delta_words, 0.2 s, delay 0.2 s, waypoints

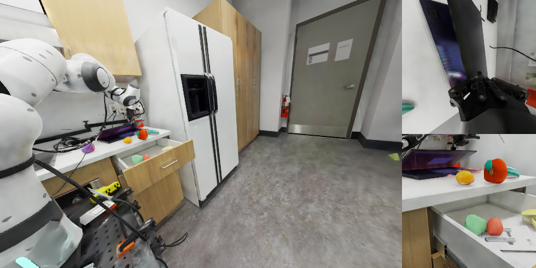R -659 133 1038, -54 77 32, -54 -62 57, 0. Camera 449, -4 30 95, 99 13 0

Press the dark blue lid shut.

R right 23 down 54 near 1 tipnear 1 tipright 4 open 1
